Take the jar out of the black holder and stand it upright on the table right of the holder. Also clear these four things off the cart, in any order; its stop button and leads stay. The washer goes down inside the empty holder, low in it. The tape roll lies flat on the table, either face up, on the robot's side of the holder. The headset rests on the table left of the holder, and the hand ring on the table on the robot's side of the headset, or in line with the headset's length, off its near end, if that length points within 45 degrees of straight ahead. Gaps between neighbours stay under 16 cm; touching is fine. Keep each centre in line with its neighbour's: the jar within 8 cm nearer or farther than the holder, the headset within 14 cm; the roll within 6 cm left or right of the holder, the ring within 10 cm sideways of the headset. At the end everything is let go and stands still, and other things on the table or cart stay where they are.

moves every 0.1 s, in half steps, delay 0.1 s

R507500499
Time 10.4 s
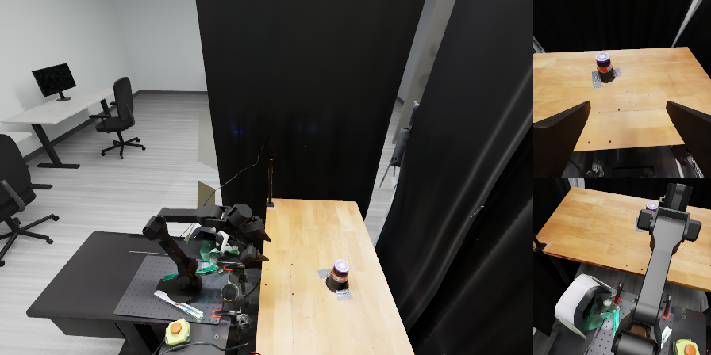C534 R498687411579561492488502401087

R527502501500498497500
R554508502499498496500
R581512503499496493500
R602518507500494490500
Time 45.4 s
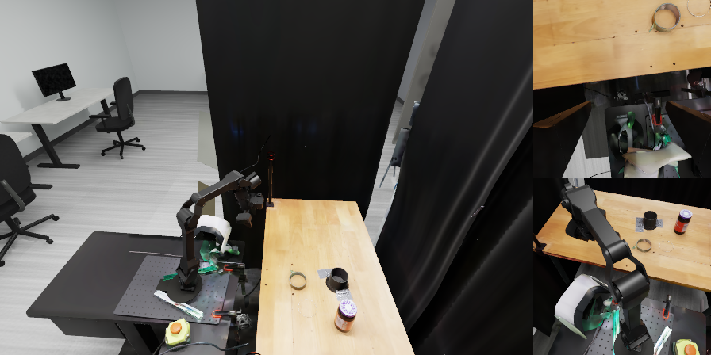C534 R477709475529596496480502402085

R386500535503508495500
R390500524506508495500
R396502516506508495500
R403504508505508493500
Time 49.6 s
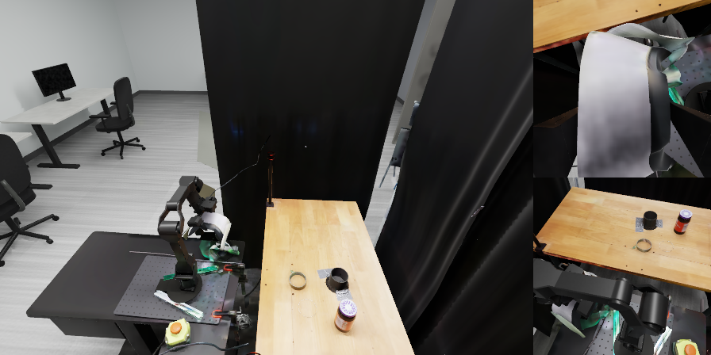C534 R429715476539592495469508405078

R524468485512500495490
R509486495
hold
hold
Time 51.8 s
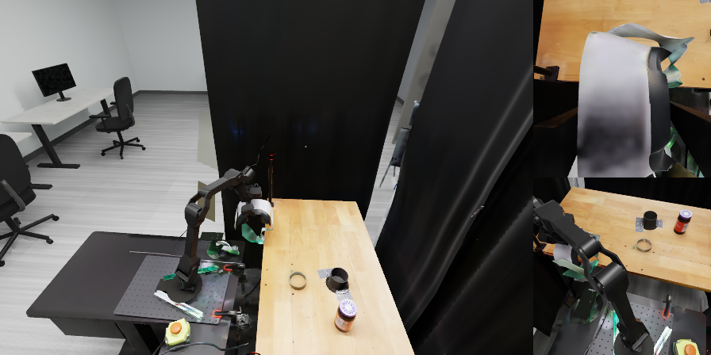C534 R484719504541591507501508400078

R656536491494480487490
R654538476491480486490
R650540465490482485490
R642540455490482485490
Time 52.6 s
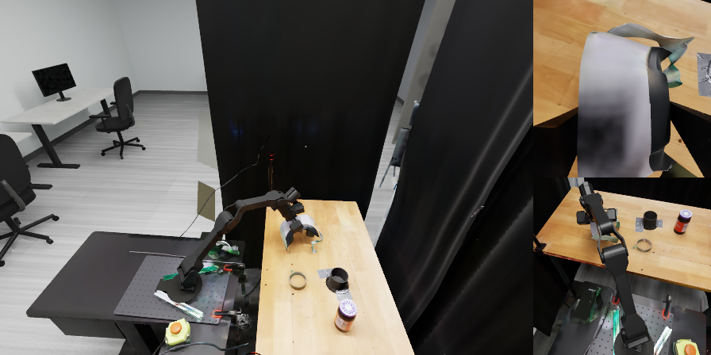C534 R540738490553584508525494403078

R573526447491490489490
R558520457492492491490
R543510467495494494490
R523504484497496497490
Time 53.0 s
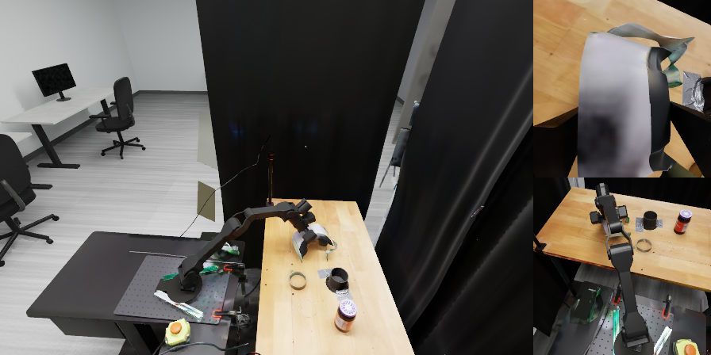C534 R554745479557582507531486406078

R511498494
R503496500
R501494502
R501494502
R503494500
R501496502
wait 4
R500512500
R500524500
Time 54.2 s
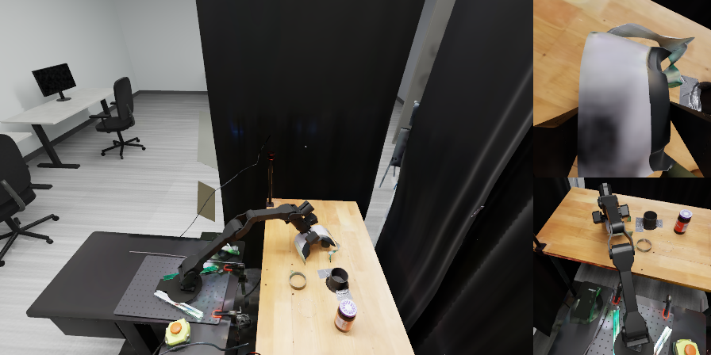C534 R556745478558581508532486406078

R502530499
R500530500
R500522500
R500514500
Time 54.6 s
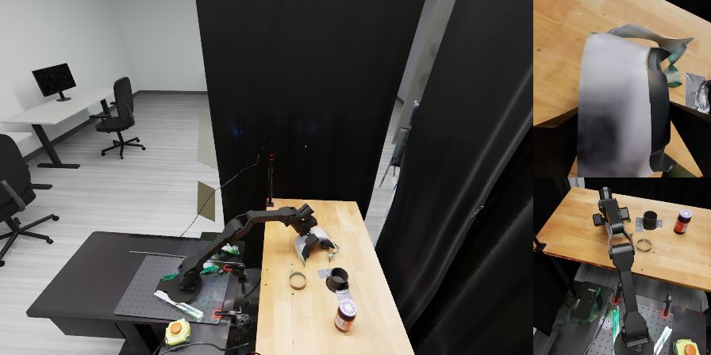C534 R556749478558581508532486406078

R500510500
R498512501
R497510500498500501514
R497510500498500501509
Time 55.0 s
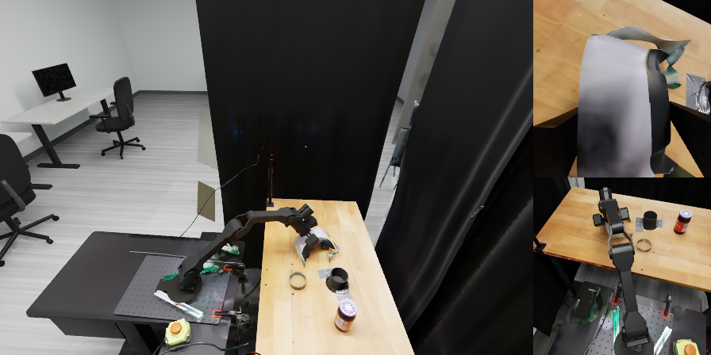C534 R556750478559580508532486406078

R497510497500500503508
R497508500
R499506498
R499506498
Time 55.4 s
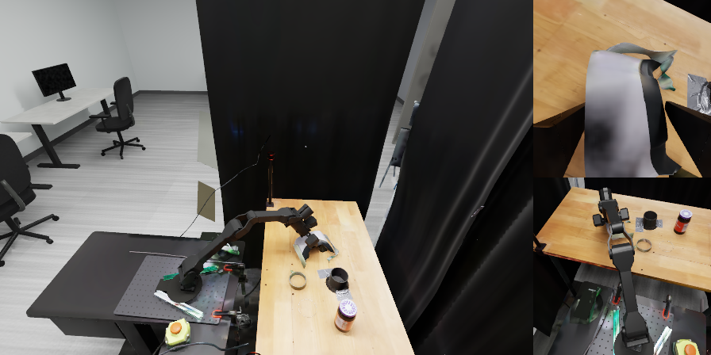C534 R556750478559580508532486406084

R500506500
R499504498
R468472496
R438442491497500503500
R426422486498500501480
R430414488500500500480
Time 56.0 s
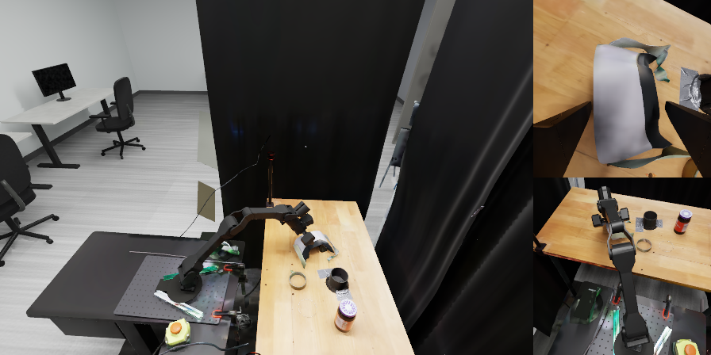C534 R548743477558581507532485407079

R432418484500500500468
R432416484500500500486
R460448492500500500487
R487482497500500500508
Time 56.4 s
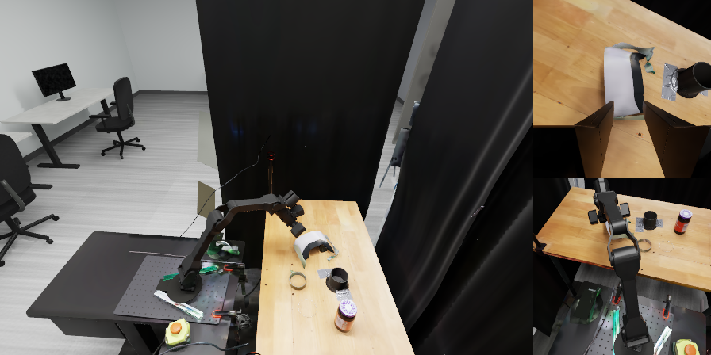C534 R536726474558581507532485407039

hold
hold
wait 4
R493506501503502503500
R474522506507504512500
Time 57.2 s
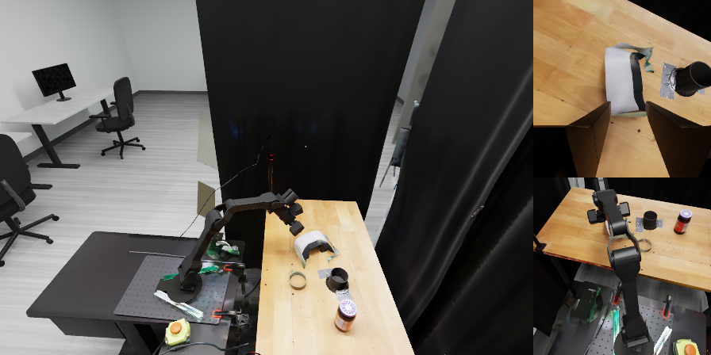C534 R535725474558581507532485406040

R449544511513508523500
R422562515520514533500
R396574516522520542500
R374580514521526550500
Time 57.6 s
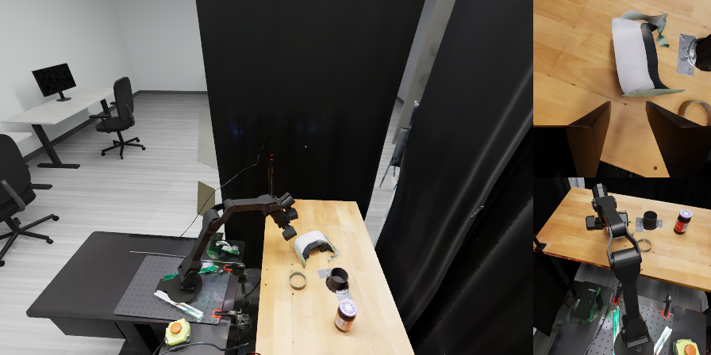C534 R523734476544589511525499403040

R357580506519532557500
R344576499516538560500
R340568495511540561500
R342556488506542560500
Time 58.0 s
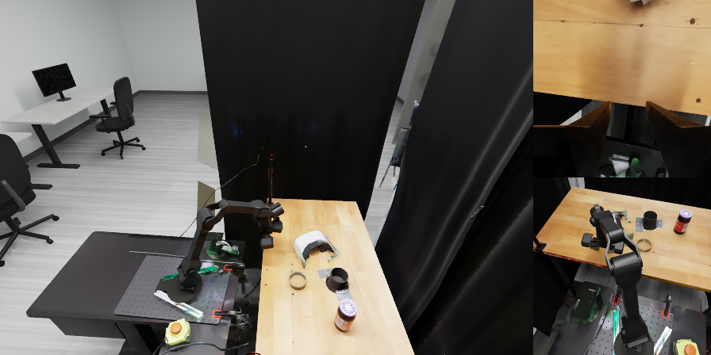C534 R490750476506599515493515401040

R350544481500542557500
R363532481495538551500
R385522481493532542500
R416514483493524532500
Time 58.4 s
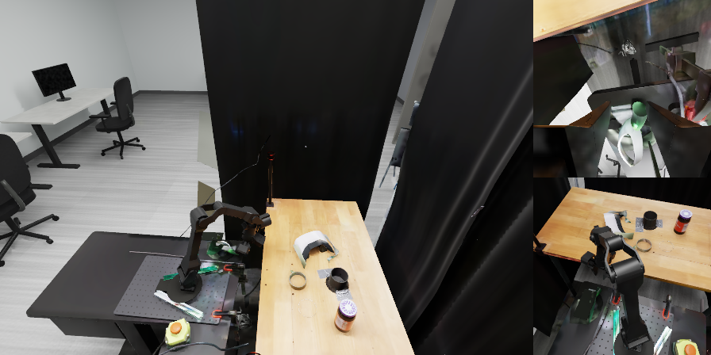C534 R466756473479597514466506406040

R450506490495516519500
R481500495498506507500
R496500501
hold
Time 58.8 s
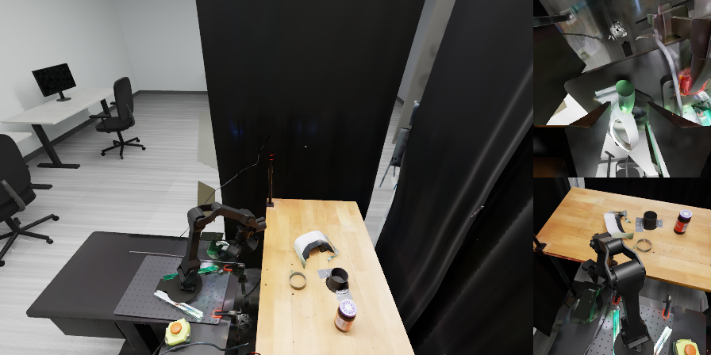C534 R457757471469594514457499410040

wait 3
R497510503
R491522505500496500500
R491528508
R491528508500496500500
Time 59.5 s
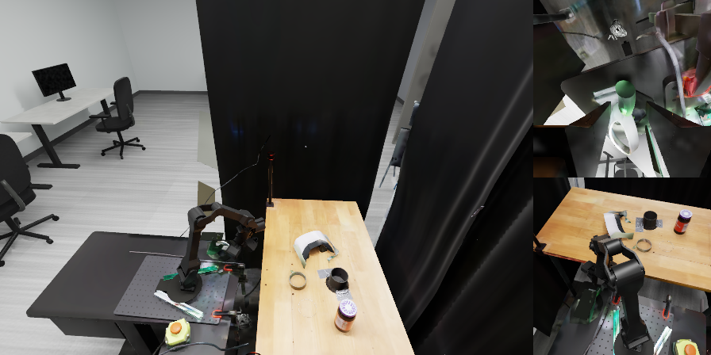C534 R456759472469594513458499409040

R489528506500496500500
R491528508500496500500
R494522505500496500500
R495514504
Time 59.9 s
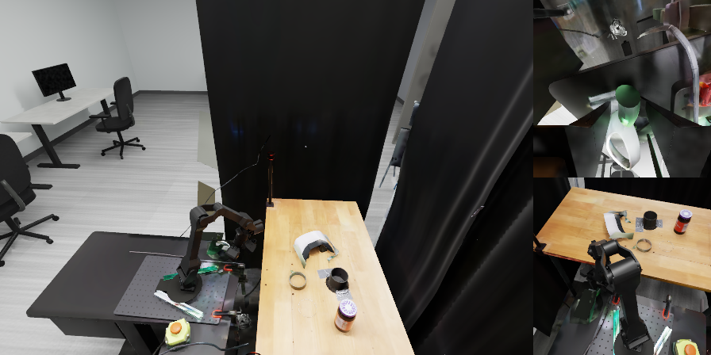C534 R454765473469594513462500408040

R496510501
R498506501
R500504503
R498502501500500500460
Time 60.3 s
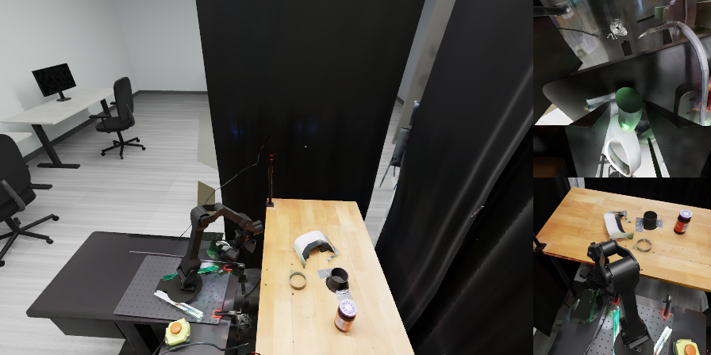C534 R453766473469594512462500408040

R500502500500500500460
R500500500500500500475
R500500500500500500479
R500500500500500500479
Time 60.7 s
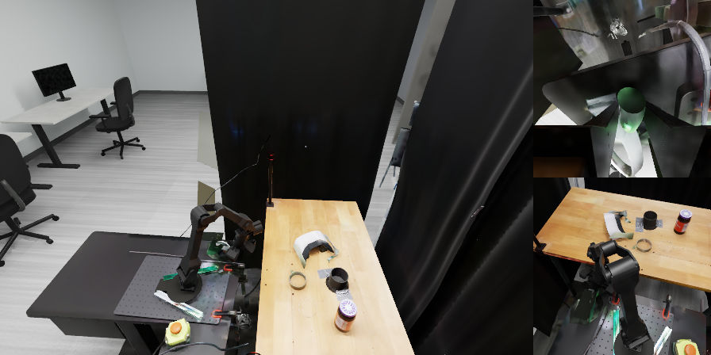C534 R453766473469594512462500408022

R501500502500500500479
R512468498
R523436499
R527446498
R526474500
R528488500
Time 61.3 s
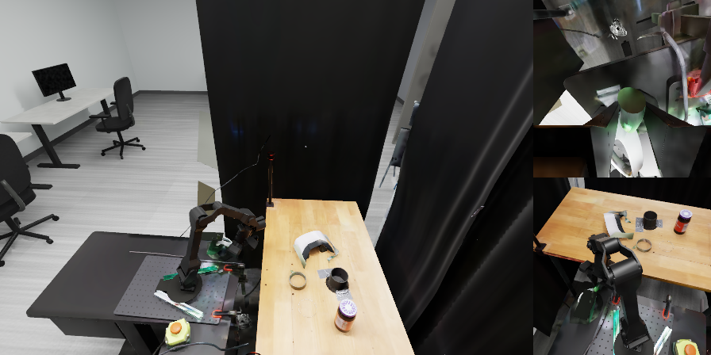C534 R457758473469594512461499408022

R526488500
R523490499
R520490502
R517492502
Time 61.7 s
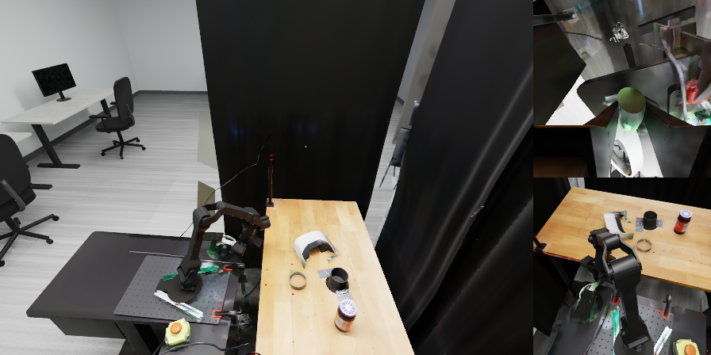C534 R463756474469594513462500408022

R516494500
R516494500
R516494500
R513494500
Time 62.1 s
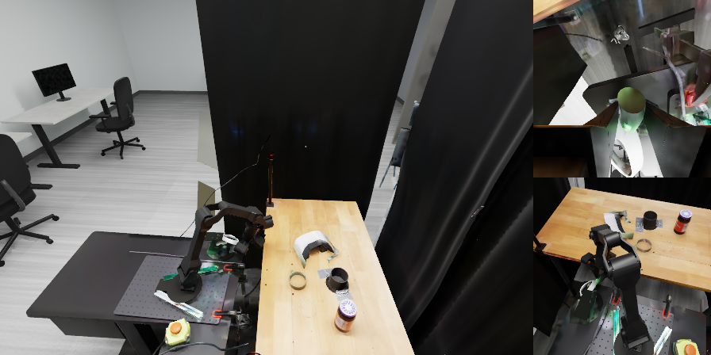C534 R466755474469594513461500408022

R511494501
R511494501
R510496500
R510496500
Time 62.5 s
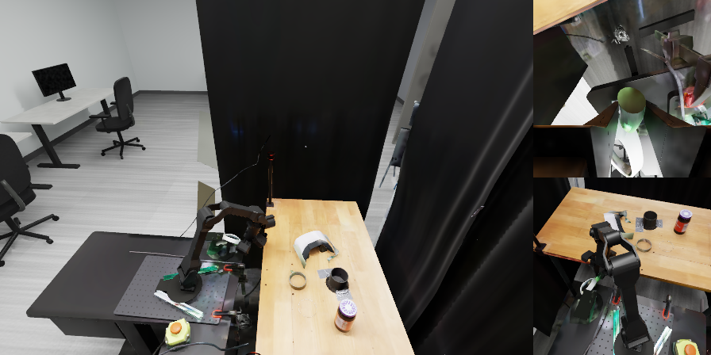C534 R468754474469594513462500408022

R508496501
R508496501
R508496501
R510496500
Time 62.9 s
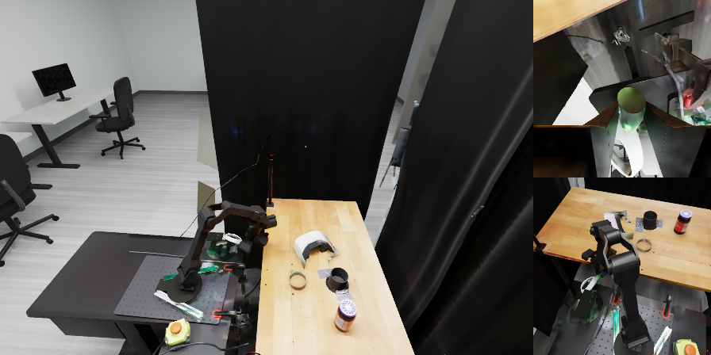C534 R470754474469594513462500408022

R508494501
R508496501
R510496500
R510496500
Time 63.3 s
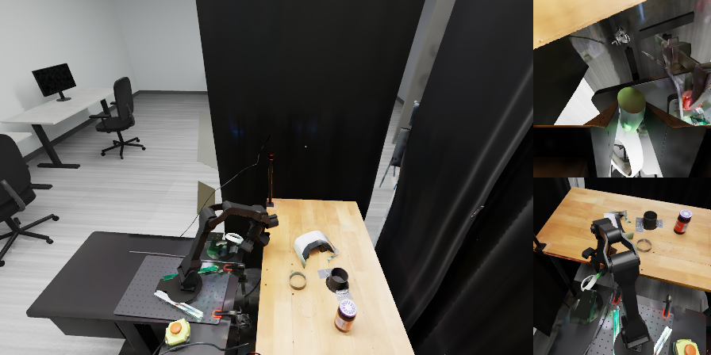C534 R471753474469594513462500408022

R506496501
hold
hold
hold
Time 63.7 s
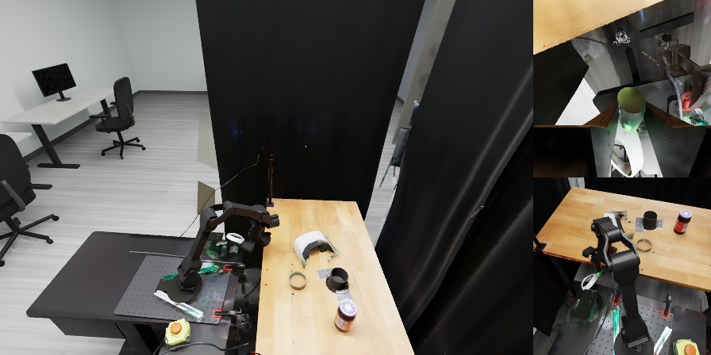C534 R472753474469594513461500408022

R510500497500508500490
R539502488499526498490
R576506473500550497490
R606510456502570499490
R621512439502580499490
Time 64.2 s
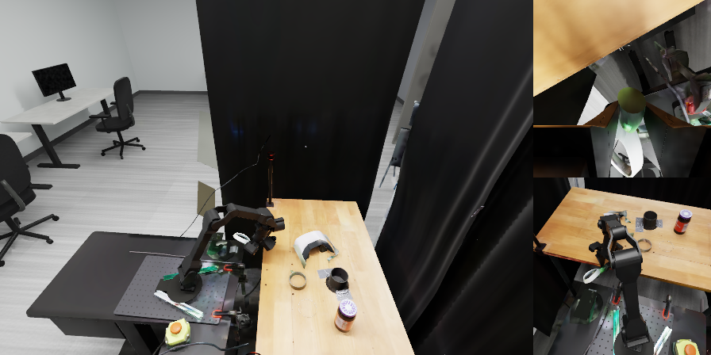C534 R483754470473595519441499419022

R621514426503582500490
R608512421503574500490
R585510430503560500490
R553506454503538500490
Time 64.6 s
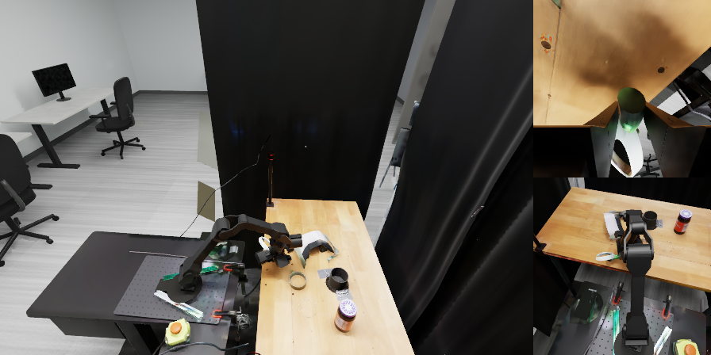C534 R505757455487595530408500461022

R522502482503516500490
R506498498
hold
hold
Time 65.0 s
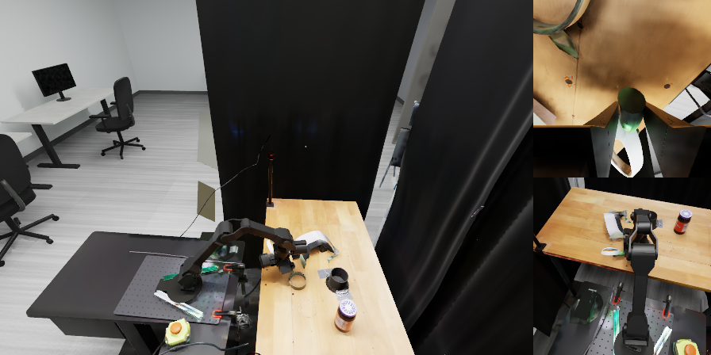C534 R510758451490594532404500472022

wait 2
R500512500
R500524500
R498532501
R500518500
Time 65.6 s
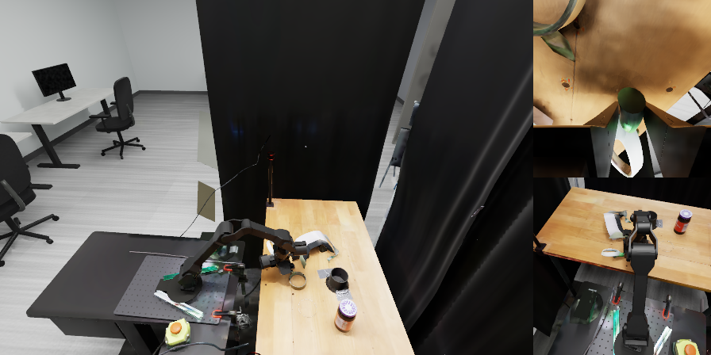C534 R510761451490594532404500472022

R500510500
R500508500
R498506501
R500504500
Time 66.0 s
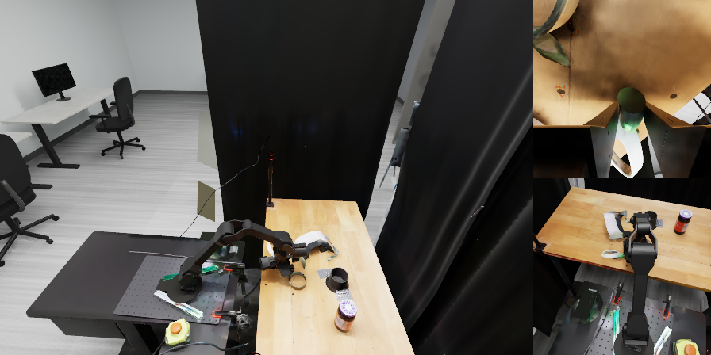C534 R510763451490594532404500472022

R498502501500500500526
R498502501500500500526
R499502498498500501524
hold
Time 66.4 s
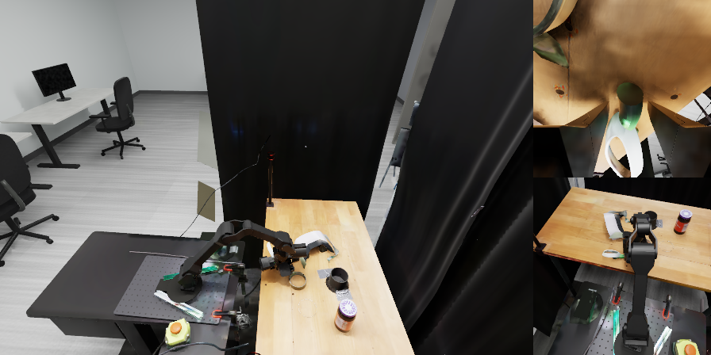C534 R510763452490594532404500472046

hold
hold
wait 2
R501466489
R504432476
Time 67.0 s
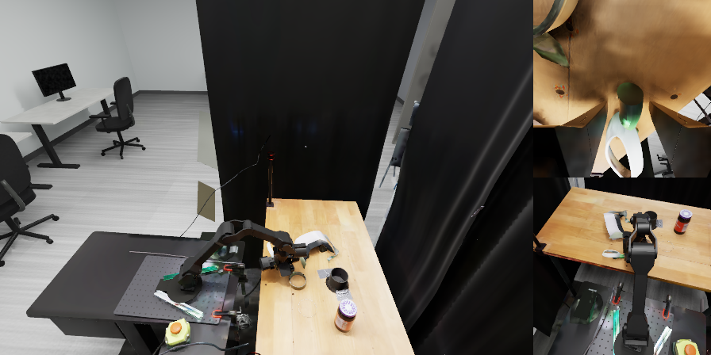C534 R510762451490594532404500472047

R500422472500500500519
R493434472500500497519
R488444476499500498529
R485444476500500500518
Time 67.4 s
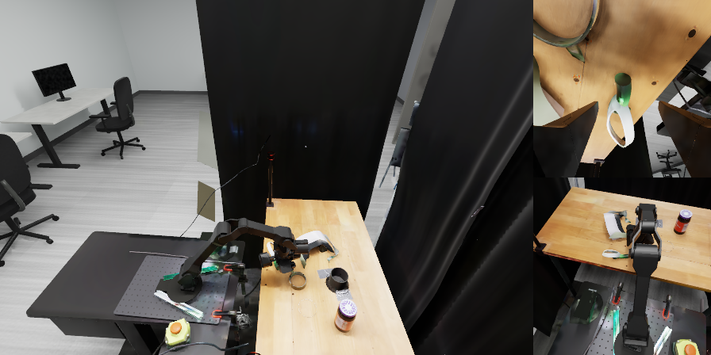C534 R510749446490594532404500472073

R493466485500500500509
R498488494
hold
hold
